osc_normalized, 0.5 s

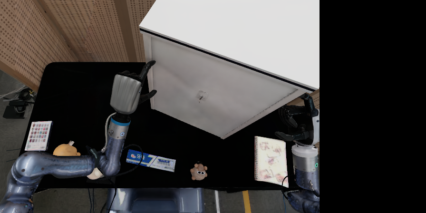R 361 -354 469, -6 83 56, 87 -23 43, 92, tips -12 81 134, -17 157 142, -21 85 84, -35 80 71, -51 87 61. L 499 -15 423, 64 -67 -37, 50 1 87, 89, tips -18 84 133, -12 158 137, 6 84 83, 22 84 71, 39 90 64. Camera 218 -34 886, 38 -1 -93, 0 -100 1

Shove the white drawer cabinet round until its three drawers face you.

[0.035, -0.108, -0.012, 0.009, 0.021, -0.075, -0.98, 0.000, 0.000, 0.000, 0.000, 0.000, 0.000, 0.000, 0.000, 0.000, 0.000, 0.000, 0.000, 0.000, 0.000, 0.000, -0.010, -0.007, 0.001, 0.000, -0.001, -0.014, -1.00, 0.000, 0.000, 0.000, 0.000, 0.000, 0.000, 0.000, 0.000, 0.000, 0.000, 0.000, 0.000, 0.000, 0.000, 0.000]
